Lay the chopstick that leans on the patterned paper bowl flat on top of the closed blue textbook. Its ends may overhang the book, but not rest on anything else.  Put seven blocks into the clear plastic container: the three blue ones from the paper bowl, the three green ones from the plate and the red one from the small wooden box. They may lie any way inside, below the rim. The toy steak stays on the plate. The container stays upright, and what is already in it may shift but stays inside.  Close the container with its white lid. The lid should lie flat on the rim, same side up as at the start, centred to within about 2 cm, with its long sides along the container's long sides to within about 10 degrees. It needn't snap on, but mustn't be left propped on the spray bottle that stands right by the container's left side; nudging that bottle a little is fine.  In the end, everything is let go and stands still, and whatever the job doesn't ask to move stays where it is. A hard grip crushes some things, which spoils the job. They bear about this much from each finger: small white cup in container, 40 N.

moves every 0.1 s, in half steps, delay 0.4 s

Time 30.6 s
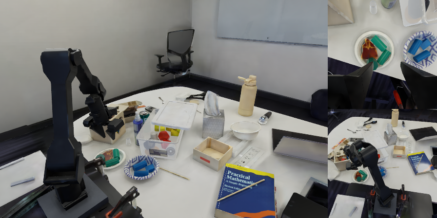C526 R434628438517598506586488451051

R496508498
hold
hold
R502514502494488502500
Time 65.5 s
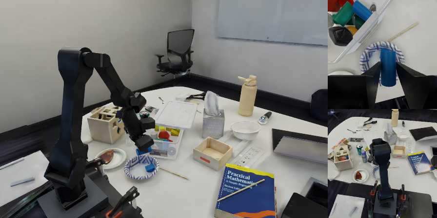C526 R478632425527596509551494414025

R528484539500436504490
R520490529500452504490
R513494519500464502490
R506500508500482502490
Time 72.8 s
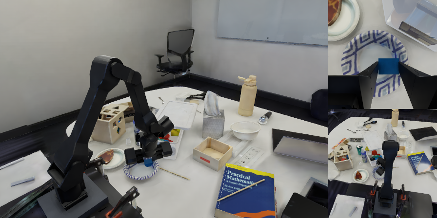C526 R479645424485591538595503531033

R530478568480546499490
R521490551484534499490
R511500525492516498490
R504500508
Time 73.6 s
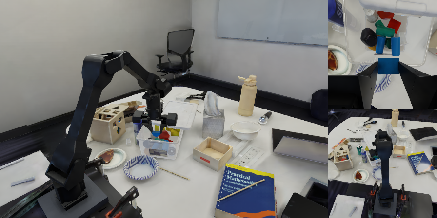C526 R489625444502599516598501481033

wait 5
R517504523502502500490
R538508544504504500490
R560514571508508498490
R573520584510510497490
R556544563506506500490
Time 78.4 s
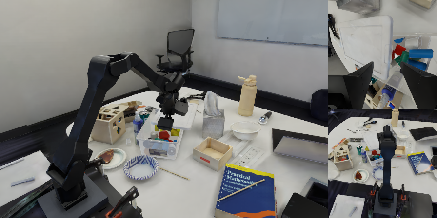C526 R504617461509583555476555420051

hold
R501522518
R506544534
R504556542
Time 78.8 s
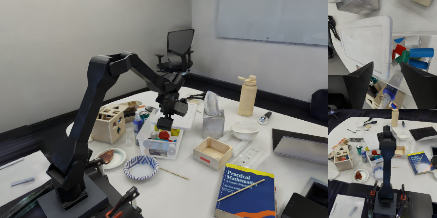C526 R504617461509583555475555421051

R506554538
R506546532
R506536528
R503520516500502498464
R502508504500502498464
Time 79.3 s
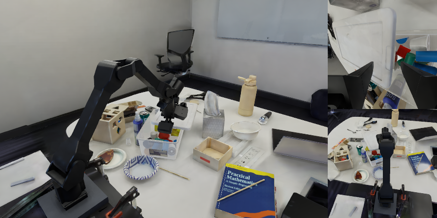C526 R505625467508583555476555420051

R500502500500502500479
R500504498498500502492
R500506498498500500493
R498506498498500500493
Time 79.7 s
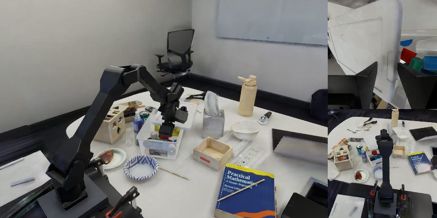C526 R506631471509583555475556421030

R496506498
hold
hold
R496486492
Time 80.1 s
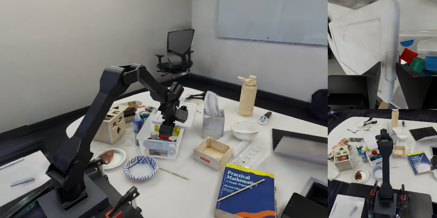C526 R506631471510583556475556421023

R491466486
R478476463500498500490
R467494446500494500490
R462506436500494500494
R460506436500496500495
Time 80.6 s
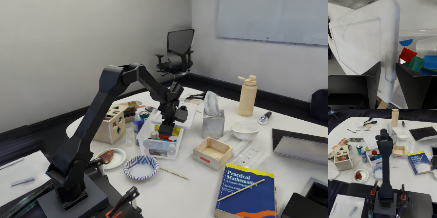C526 R505629470510583555475556421023

R462504436500498500494
R462502436500500500504
R463504438
R467502442
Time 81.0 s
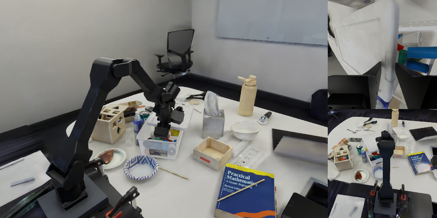C526 R499627460508583556477556420021

R476512459500502498500
R487520475498502496500
R493522490500500494500
R498524498500500492500
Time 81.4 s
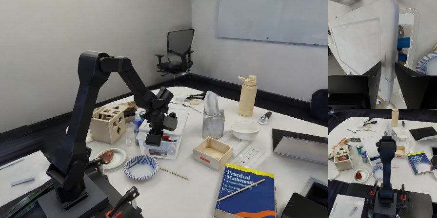C526 R491628447508583555477556420022

R498518500500500496524
R500508500500500498524
R502498502500500500515
R502496502
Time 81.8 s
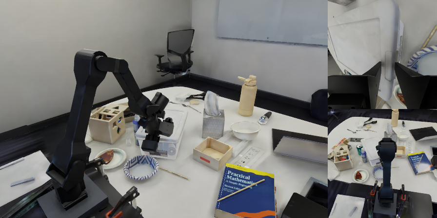C526 R489631443511583555479556420022

R502494504
R502496504
R502496502
hold
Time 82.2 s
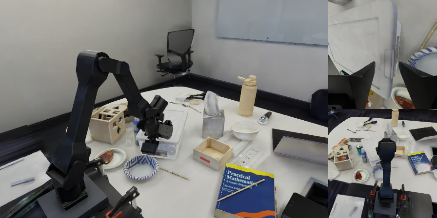C526 R488634442511584554479555419045

hold
hold
hold
R497478488
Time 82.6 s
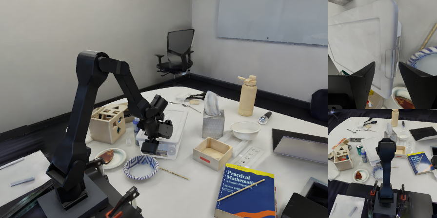C526 R488633442511583554479555419045

R497458474
R494436468498500500507
R492422470498500500507
R490404472500500500516
R492396470500500500511
R493414476500500500511
R497436482
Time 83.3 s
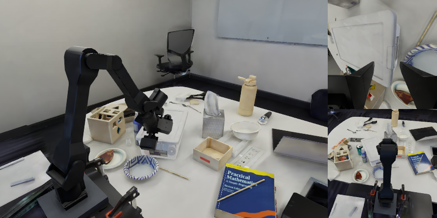C526 R488623438512583554479555419051

R498470492
R498492496
hold
hold
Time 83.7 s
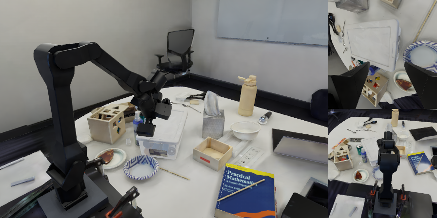C526 R487605434512583554479555419069

hold
hold
hold
hold
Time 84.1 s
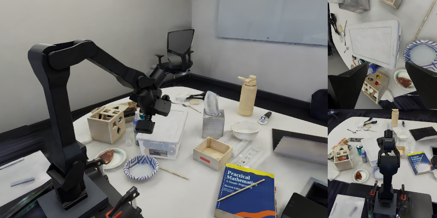C526 R487602433512583554479555419070

hold
hold
hold
hold
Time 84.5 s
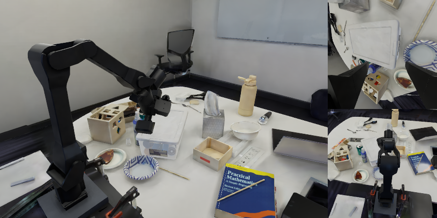C526 R486603433512583554479555419070

hold
hold
hold
hold
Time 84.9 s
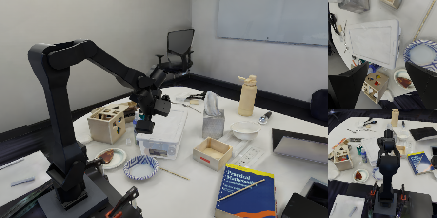C526 R486603433512583554479555419070

done
